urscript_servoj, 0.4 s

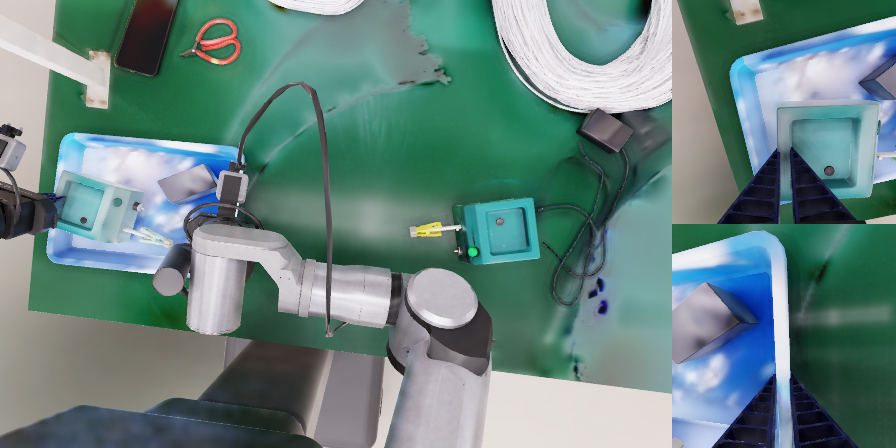R joints -51 -19 70 -105 -31 81 3, 267 74 28, 26 24 -94, -5 -96 -26, 14. L joints 5 58 5 -129 55 88 73, 280 343 110, 25 -5 -97, -21 -98 0, 11. Camera 310 -166 868, -3 7 -100, 10 -99 -7
servoj([-0.8849, -0.3328, 1.2162, -1.8362, -0.5449, 1.4109, 0.0544]) # right
rq_move(219) # right
servoj([0.0914, 1.0053, 0.0888, -2.2528, 0.9538, 1.5441, 1.2770]) # left
rq_move(228) # left

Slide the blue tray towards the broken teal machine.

servoj([-0.8928, -0.4296, 1.1684, -1.9062, -0.6100, 1.4105, 0.0099]) # right
rq_move(255) # right
servoj([-0.0905, 1.0690, -0.0026, -2.3110, 1.0806, 1.6081, 1.4229]) # left
rq_move(255) # left
